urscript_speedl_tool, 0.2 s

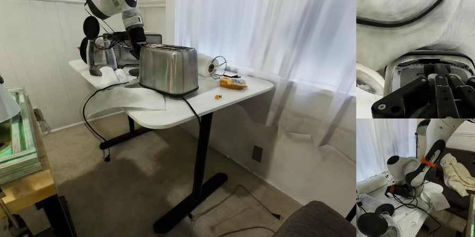R -149 190 888, 28 94 -20, 62 -1 78, 0. Camera 279, 2 47 88, 100 -3 0

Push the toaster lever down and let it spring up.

speedl(in_tool([-0.039, -0.008, -0.126, 0.00, 0.04, 0.04]), a=5)
rq_move(139)
